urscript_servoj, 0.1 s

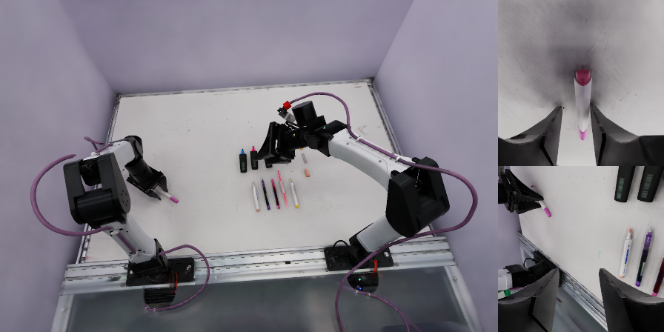R joints 27 89 64 -23 -32 41, 290 -35 167, 25 73 -64, 7 -67 -74, 45. L joints 12 103 60 -48 0 -42, 266 332 13, -4 -1 -100, 80 -60 -2, 31. Camera -137 27 889, 48 -2 -87, -7 -100 -2
servoj([0.4634, 1.5491, 1.1170, -0.4093, -0.5646, 0.7226]) # right
rq_move(124) # right
servoj([0.2027, 1.7991, 1.0432, -0.8388, 0.0045, -0.7305]) # left
rq_move(166) # left

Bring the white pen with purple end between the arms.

rq_move(122) # right
servoj([0.2032, 1.8100, 1.0422, -0.8061, 0.0078, -0.7300]) # left
rq_move(255) # left
